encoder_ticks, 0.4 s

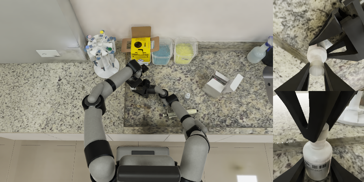R joints -16 16 -36 -65 16 -20 -53, 483 62 26, 15 97 -18, 99 -15 1, 37. L joints -66 12 -70 -63 57 73 -14, 484 69 86, -1 -1 -100, -73 -69 1, 22. Camera 15 27 1242, 35 2 -94, 1 -100 -1
1864,2233,1642,1312,2227,1815,1441,37,1301,2182,1248,1337,2700,2875,1884,22

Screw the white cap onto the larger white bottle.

1866,2233,1642,1311,2226,1813,1441,27,1302,2176,1244,1351,2696,2864,1875,11
